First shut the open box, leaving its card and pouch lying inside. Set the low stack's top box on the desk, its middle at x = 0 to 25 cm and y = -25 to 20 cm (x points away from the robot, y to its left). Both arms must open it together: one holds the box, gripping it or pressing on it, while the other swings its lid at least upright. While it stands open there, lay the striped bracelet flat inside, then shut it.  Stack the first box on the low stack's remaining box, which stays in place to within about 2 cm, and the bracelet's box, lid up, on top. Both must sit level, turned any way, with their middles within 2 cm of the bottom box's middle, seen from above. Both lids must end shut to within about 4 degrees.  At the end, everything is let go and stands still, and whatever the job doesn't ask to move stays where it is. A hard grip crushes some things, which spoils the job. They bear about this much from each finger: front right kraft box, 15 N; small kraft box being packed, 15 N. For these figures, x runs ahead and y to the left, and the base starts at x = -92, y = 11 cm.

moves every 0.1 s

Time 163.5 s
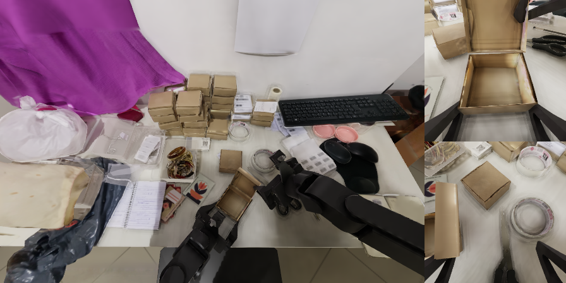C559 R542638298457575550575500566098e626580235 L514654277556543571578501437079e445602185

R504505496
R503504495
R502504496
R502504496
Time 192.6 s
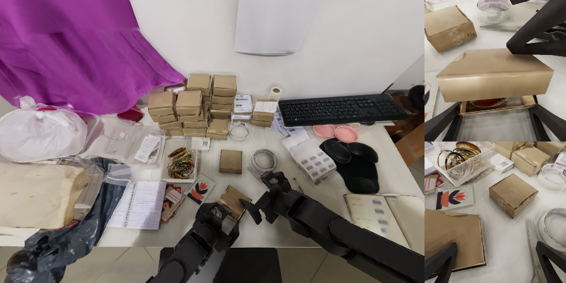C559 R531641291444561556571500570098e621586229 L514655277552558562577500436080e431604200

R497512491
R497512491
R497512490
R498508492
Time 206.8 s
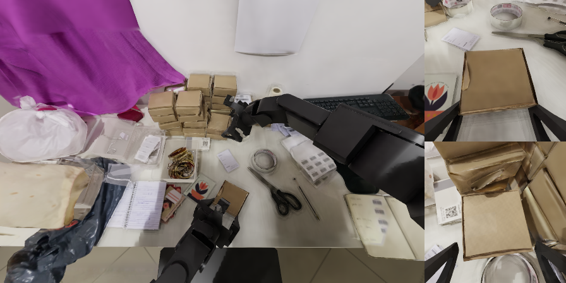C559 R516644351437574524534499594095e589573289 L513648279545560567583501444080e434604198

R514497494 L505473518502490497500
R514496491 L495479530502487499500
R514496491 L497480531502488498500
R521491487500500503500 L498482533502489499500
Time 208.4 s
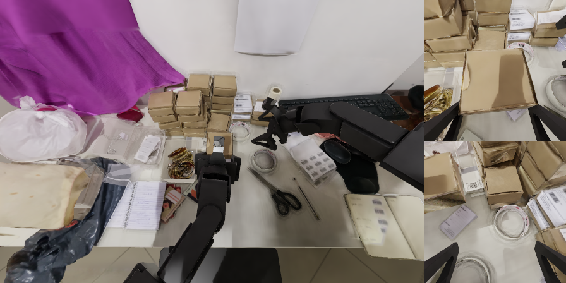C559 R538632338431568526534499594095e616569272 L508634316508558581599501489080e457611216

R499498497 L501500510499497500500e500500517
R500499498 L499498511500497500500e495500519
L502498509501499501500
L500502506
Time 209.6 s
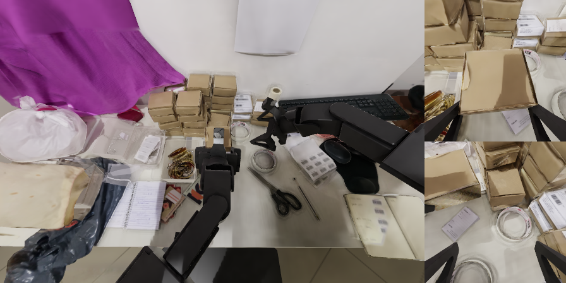C559 R537632337430567525534500594095e616570272 L507633321503558582600501496080e458611224

hold
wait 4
L501500508
L503500517
L505499529
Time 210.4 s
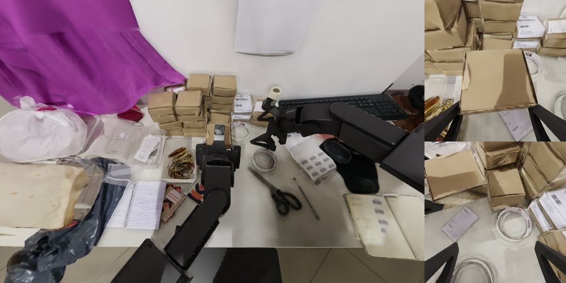C559 R537632337430567525534500594095e616570272 L507633325503558581600502495080e457610228

L507500534
L505500522e502496527
L502501519e498496525
L503502519
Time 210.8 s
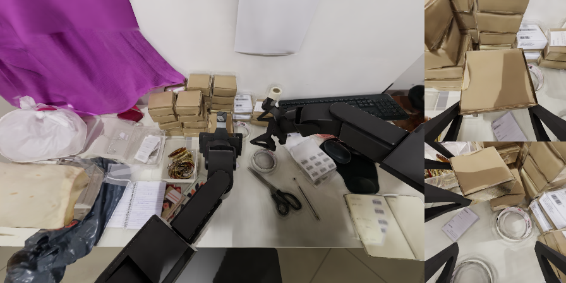C559 R537632337430567525534500594095e616570272 L509633335503558581600501496080e458609238

L499503518
L500503515
L499505513
L498504511e497496515
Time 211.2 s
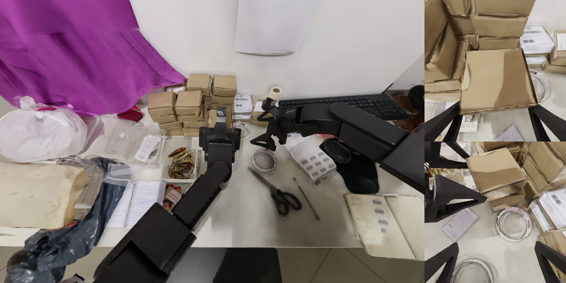C559 R537632337430567525534500594095e616570272 L509635341503559581600501495080e458608244

L500502509e496496515
L502502508
L499506504
L499508502
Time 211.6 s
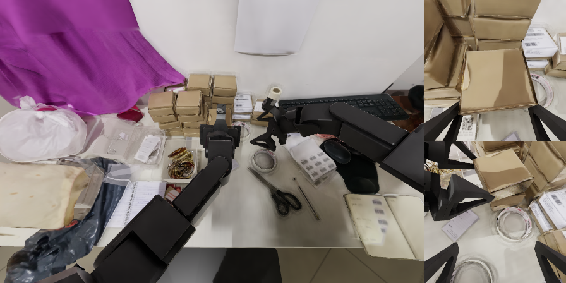C559 R537632337430567525534500594095e616570272 L509636343503558581600501495080e457607248

L499506503
L498505502e495498507
L499504501e495498507
L499501502
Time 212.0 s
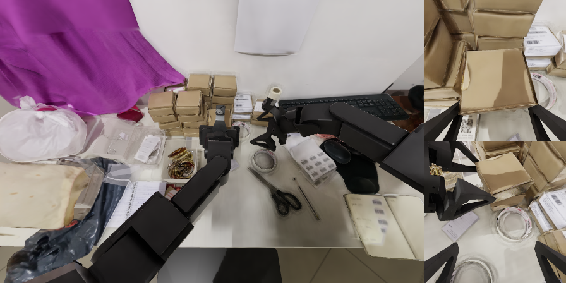C559 R537632337430567525534500594095e616570272 L508638344503558581600501495080e456606249

hold
hold
hold
hold
L501500499500500499514
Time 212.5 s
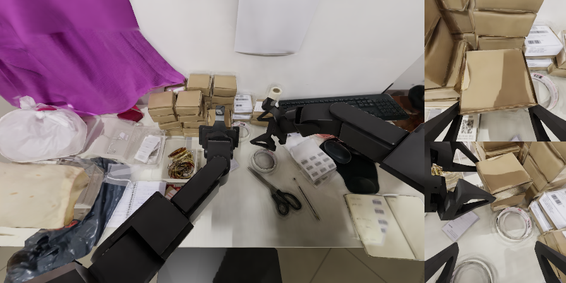C559 R537632337430567525534500594095e616570272 L508638344503558581600501495082e456606250

L501500499500500499512
L501500499500500500507
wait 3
L500499497
L499498495
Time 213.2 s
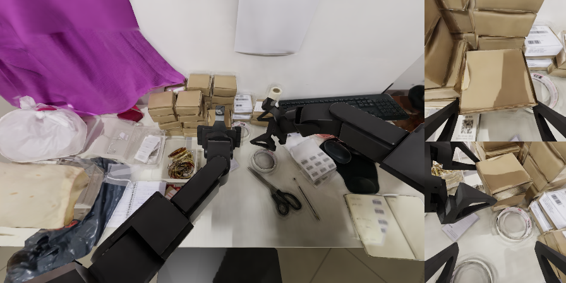C559 R537632337430567525534500594095e616570272 L508638344503558581600501496091e456606249

L500495491
L500493488
L500493482
L498493480e489502490
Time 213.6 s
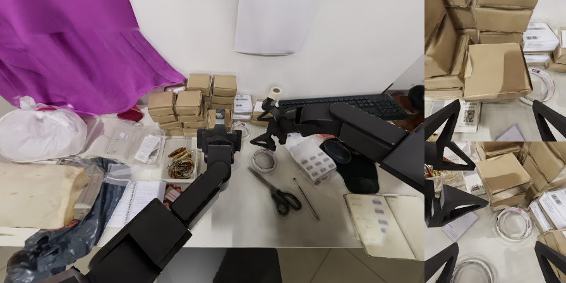C559 R537632337430567525534500594095e616570272 L508637339502558581600502496091e455607246

L499487476e487502488
L500482475
L501481477
L502487486
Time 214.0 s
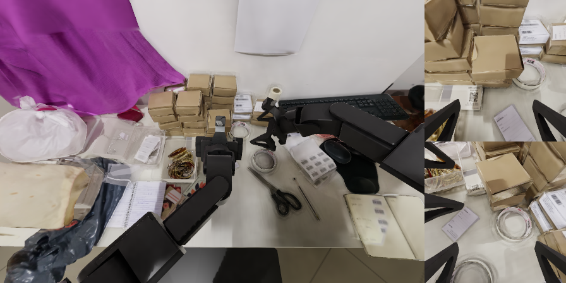C559 R537632337430567525534500594095e616570272 L508633330503558581600501496091e451608241

L500489490
L498490489
L499490487
L499491489
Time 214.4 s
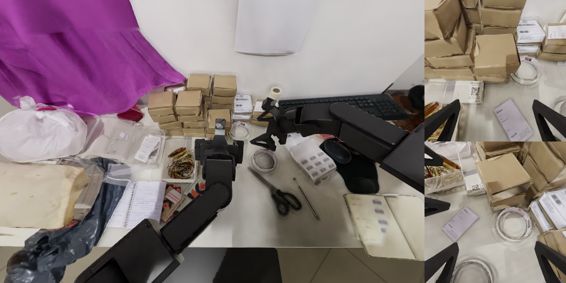C559 R537632337430567525534500594095e616570272 L508631326503558581600501496091e450608239

L499491492
L499492493
L499493492
L499493492
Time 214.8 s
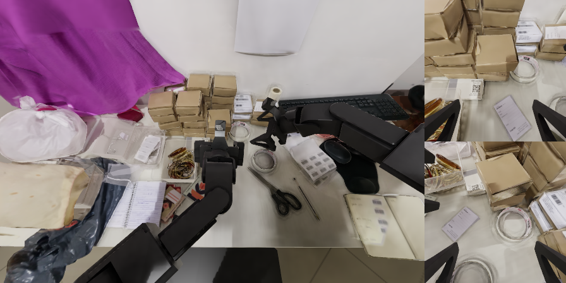C559 R537632337430567525534500594095e616570272 L508629324503558581600501496091e450609238

L499494493
L499495496
L499496497e496499502
L499497498e496499503
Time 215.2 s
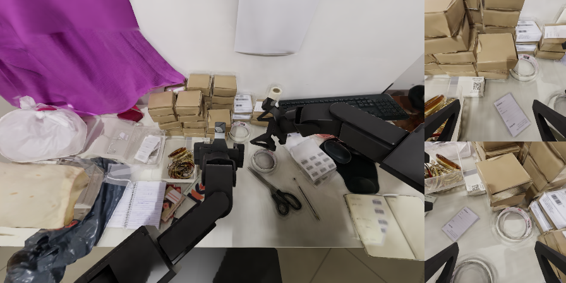C559 R537632337430567525534500594095e616570272 L508629322502558581600502496091e449609237

L500496500
L500497500
L500497499
L500497500
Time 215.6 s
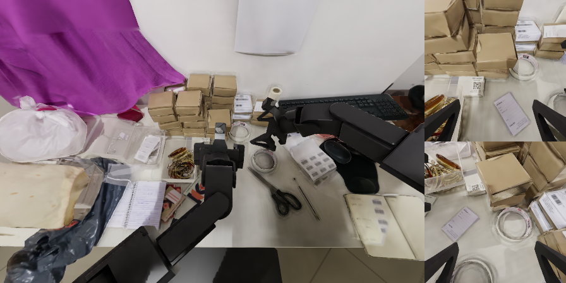C559 R537632337430567525534500594095e616570272 L508629322503558582600502496091e449609237

L500498500
hold
hold
hold
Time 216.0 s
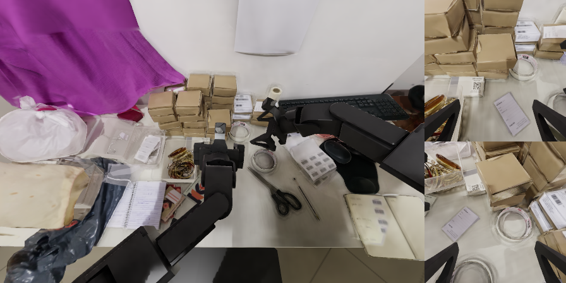C559 R537632337430567525534500594095e616570272 L508628322503557582600501495091e449609237

hold
hold
hold
hold
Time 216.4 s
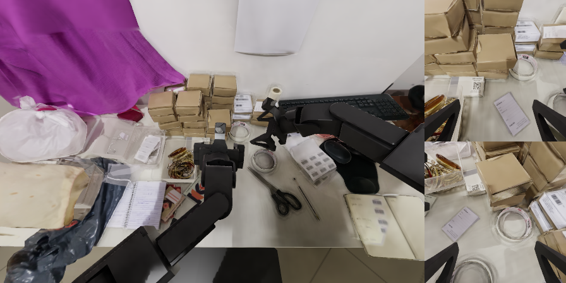C559 R537632337430567525534500594095e616570272 L508628322503557582600501495091e449609237

hold
hold
hold
hold
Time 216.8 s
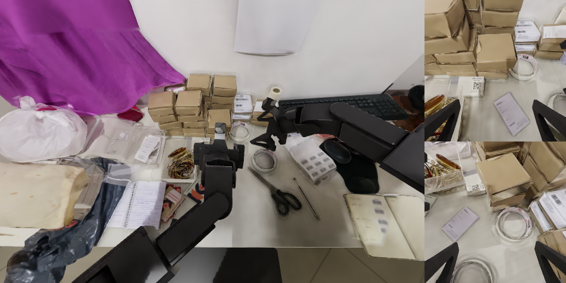C559 R537632337430567525534500594095e616570272 L508628322503557582600501495091e449609237

done
